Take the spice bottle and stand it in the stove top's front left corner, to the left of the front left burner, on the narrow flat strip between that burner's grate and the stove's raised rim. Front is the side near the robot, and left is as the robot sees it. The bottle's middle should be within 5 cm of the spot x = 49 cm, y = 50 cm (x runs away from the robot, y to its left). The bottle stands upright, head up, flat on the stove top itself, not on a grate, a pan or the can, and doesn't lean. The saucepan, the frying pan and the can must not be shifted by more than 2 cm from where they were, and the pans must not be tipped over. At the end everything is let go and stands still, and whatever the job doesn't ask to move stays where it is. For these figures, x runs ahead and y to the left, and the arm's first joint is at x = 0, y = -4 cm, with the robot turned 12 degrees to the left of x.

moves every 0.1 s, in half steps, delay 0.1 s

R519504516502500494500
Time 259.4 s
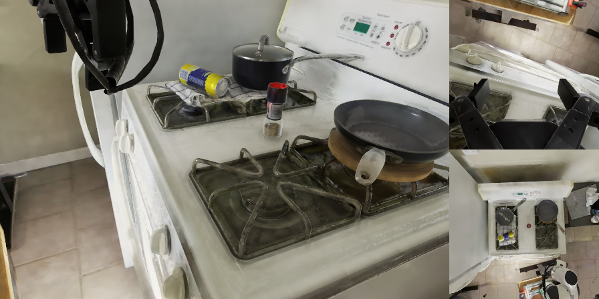C532 R460531334479597509571522433090e374462266

R536508534504502489500
R556512553509502484500
R568516566509502482500
R567516568509504484500
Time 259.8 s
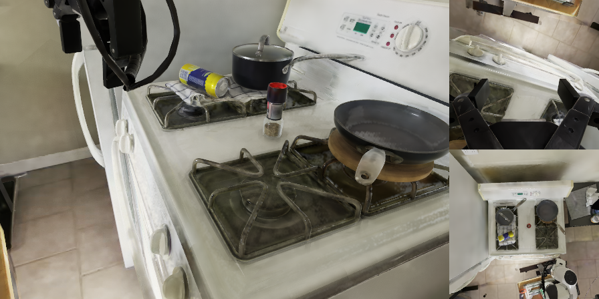C532 R467532339486598512572519433090e376461267

R568516573509504484500
R569514575509504482500
R574512579512506481500
R558506564510504487500
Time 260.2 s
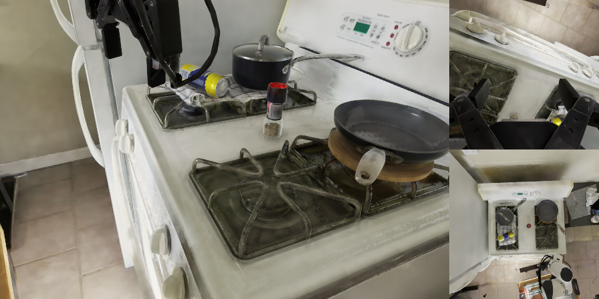C532 R477535348496599516573514433090e380458271

R558506564510506487500
R563504569510506487500
R573504577511506483500
R558502564510504487500
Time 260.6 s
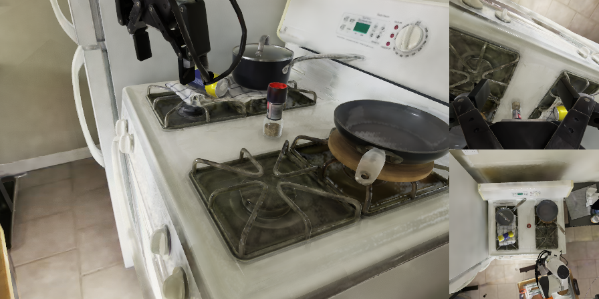C532 R485537356504598520573511433090e385456275

R561506568510504487500
R564508571510506485500
R573508577513506484500
R558506564509504489500
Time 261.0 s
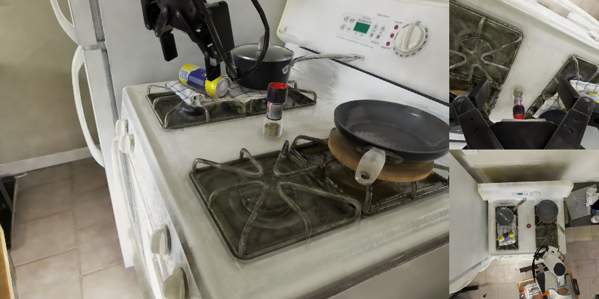C532 R494538364513596524573507433090e390455279

R562510566509504489500
R567510570510506485500
R574514577513506484500
R560512565512504487500
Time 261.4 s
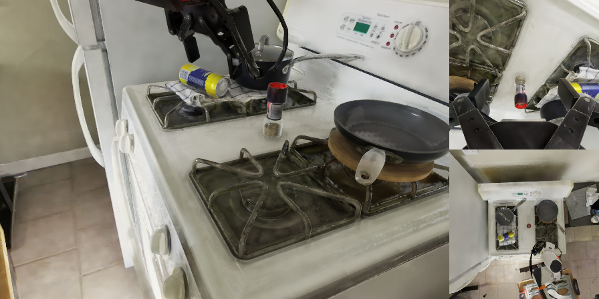C532 R502541372521594528573504432090e396453285

R561516568510504487500
R567516570510504485500
R573520577511506483500
R559518563510504487500
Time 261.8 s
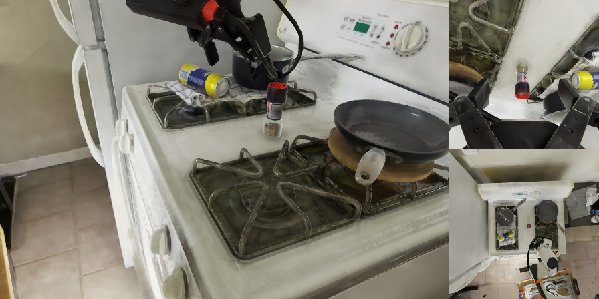C532 R510544381528590532573502431090e402453291

R556520559508504490500
R552518553507504492500
R549516550507504492500
R543514548507502494500
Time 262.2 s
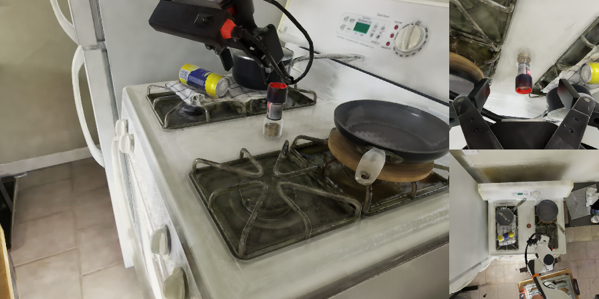C532 R517548387533588534572500431090e409453297

R536510540506502496500
R531508536505502498500
R526504532
R523504529
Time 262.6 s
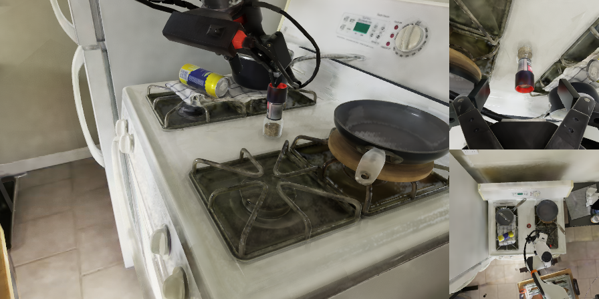C532 R521550390534587534572499430090e413454301

R521504528
R522504526
R522504526
R518502525
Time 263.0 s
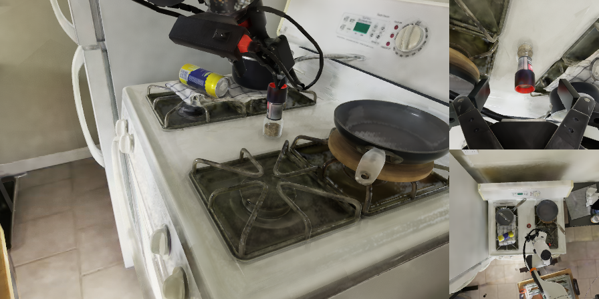C532 R523552392534587534572499430090e415455303

R515498521
R512496518
R508494516
R507492514
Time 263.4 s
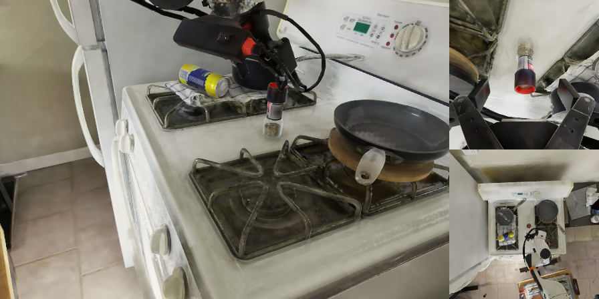C532 R523553393534587534572499430090e416455304

R507492514
R506494511
R505498509
R503500503
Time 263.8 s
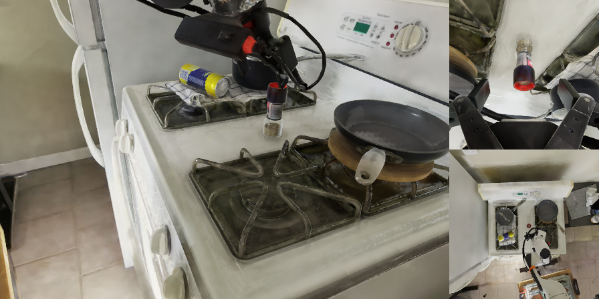C532 R524552395535587536571500430090e417455304

hold
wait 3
R508512507
R517524516
R526538526
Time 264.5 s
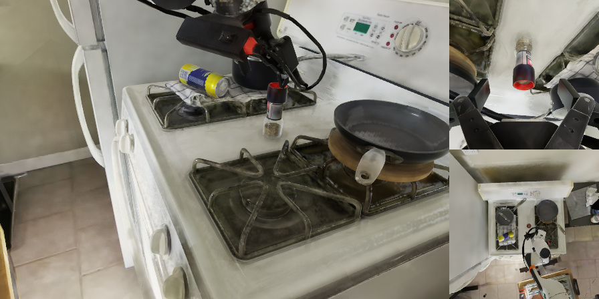C532 R525552395535587536571501430090e418456306

R532544532
R532544532
R526534526
R523526522
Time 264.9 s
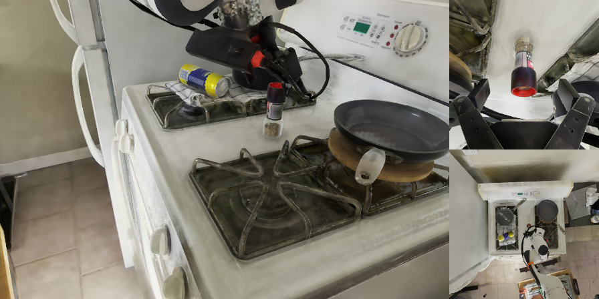C532 R529559399535587536571500430090e423458310

R519518518
R515514517
R514514514
R512512513
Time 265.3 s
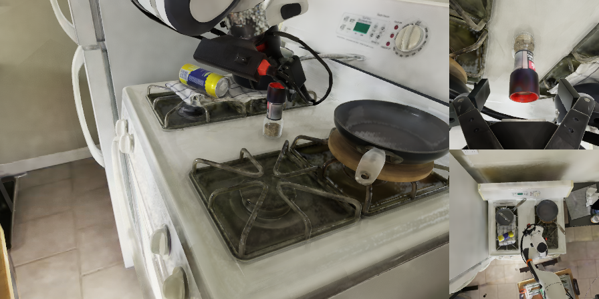C532 R531561401535587536571500430090e426460313

R513514512500500500491
R513514512500500500491
R511510511500500500493
R508506507501500498476
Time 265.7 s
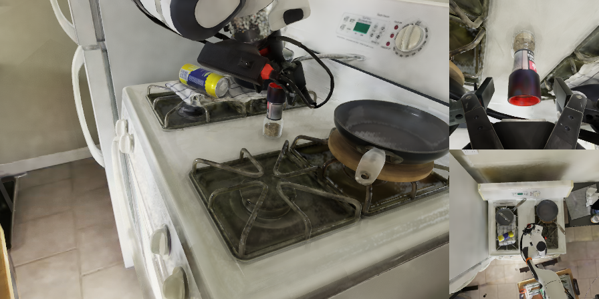C532 R532563403535587535571501429080e428461315

R504502506501500498476
R501500503500500500476
R499500502498498499485
R500498500500500500495
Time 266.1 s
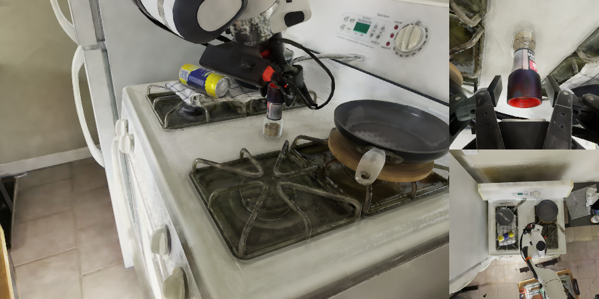C532 R533564403535586536571500429056e428461315

hold
hold
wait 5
R500500500498500499460
R500500500498500499460
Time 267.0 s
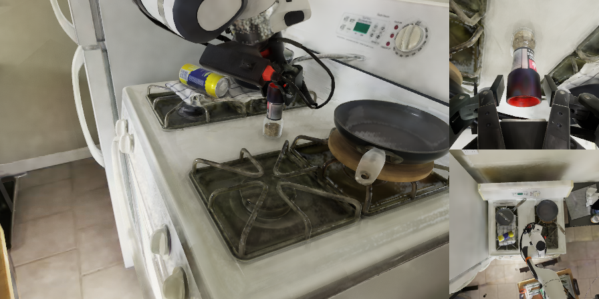C532 R533564403535586536571500430054e428461315

R500500500498500499460
R501500498498500499460
R501500498498500499460
R501500498498500499460
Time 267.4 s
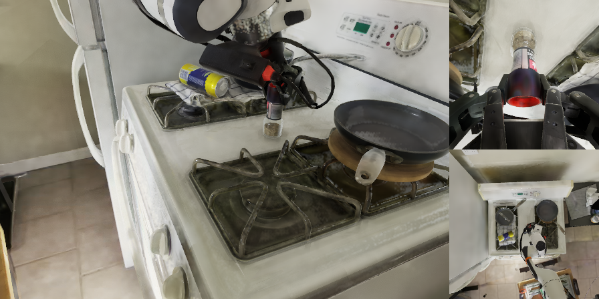C532 R533564404535586536571500430042e428461315

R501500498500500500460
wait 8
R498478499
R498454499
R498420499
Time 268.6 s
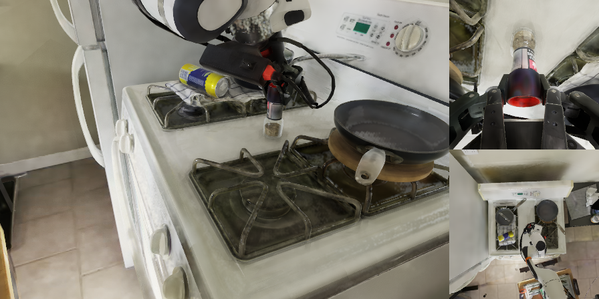C532 R533563404535586536571500430042e428461315

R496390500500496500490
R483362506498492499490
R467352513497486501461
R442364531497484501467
